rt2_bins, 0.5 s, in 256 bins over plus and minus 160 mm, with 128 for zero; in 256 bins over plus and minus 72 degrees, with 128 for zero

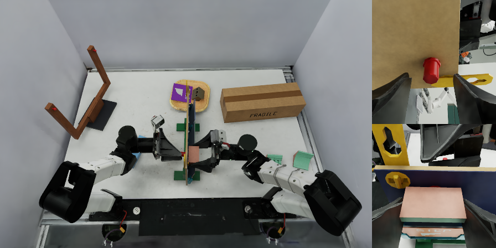R 161 -9 188, 4 100 2, 100 -4 0, 64. L 165 47 189, 1 -100 -4, -13 -4 99, 55. Camera -161 5 959, 51 1 -86, -1 -100 -2

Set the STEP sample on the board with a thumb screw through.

0 128 128 128 128 128 128 191 128 128 125 128 170 129 97
